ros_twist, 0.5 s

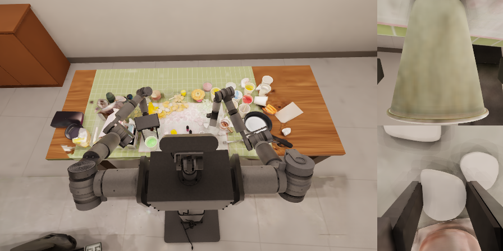R 509 -171 39, -1 0 -100, 97 -26 -1, 27. L 381 250 67, -78 -17 -60, 22 -97 -1, 79. Camera -170 -6 1255, 48 1 -88, -2 -100 -2

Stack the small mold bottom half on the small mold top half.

right_twist: {linear: {x: 0.018, y: -0.015, z: 0.009}, angular: {x: 0.00, y: 0.00, z: 0.00}}
right_gripper: {position: 0.021}
left_twist: {linear: {x: 0.014, y: 0.002, z: 0.012}, angular: {x: 0.00, y: -0.03, z: 0.00}}
left_gripper: {position: 0.080}
